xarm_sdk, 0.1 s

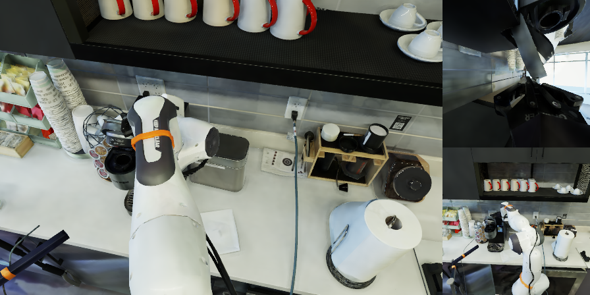R 623 429 446, 34 89 -29, -93 36 1, 0. Camera 94 3 1029, 63 16 -76, 25 -97 1
arm.set_servo_cartesian([622.6, 429.2, 446.0, 177.1, 73.0, -114.1])
arm.set_gripper_position(0)

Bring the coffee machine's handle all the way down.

arm.set_servo_cartesian([573.7, 427.2, 422.3, 179.7, 70.4, -112.5])
arm.set_gripper_position(3)
